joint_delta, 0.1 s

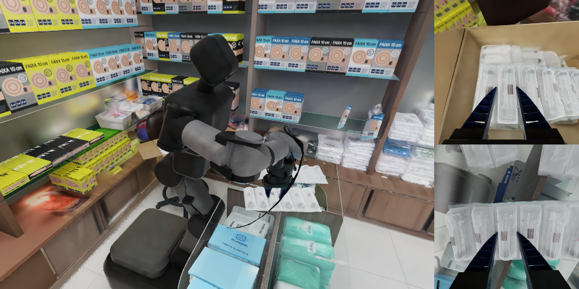R joints -88 -48 81 -100 87 -68 52, 341 -41 18, -7 19 -98, 94 33 0, 42. L joints 39 9 77 -30 -121 -15 -91, -491 507 -198, -47 44 -76, 68 73 0, 43. Camera 378 -844 693, -31 82 -48, 94 35 0

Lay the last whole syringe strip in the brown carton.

R469452471469454464497501 L535470511363341410331501
